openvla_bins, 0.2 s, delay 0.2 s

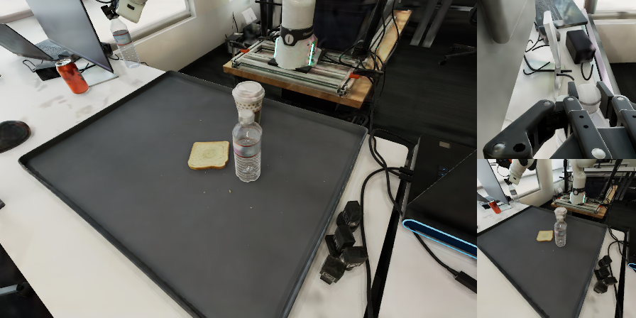R -463 -531 849, -71 -5 70, 57 -62 54, 27. Camera 463, -6 -68 -73

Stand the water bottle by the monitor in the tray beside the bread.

128 128 128 128 128 128 0
